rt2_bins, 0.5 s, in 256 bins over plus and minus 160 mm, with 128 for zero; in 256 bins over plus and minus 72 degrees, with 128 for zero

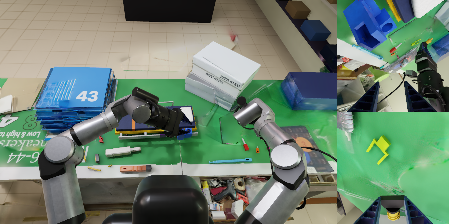R 562 -490 72, 35 -45 -82, -21 81 -54, 34. L 437 -137 195, 11 -74 -66, 83 -30 47, 36. Camera -5 -1 922, 59 -6 -81, -4 -100 4

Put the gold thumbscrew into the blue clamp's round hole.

0 118 162 179 70 114 158 255 112 135 134 133 79 88 168
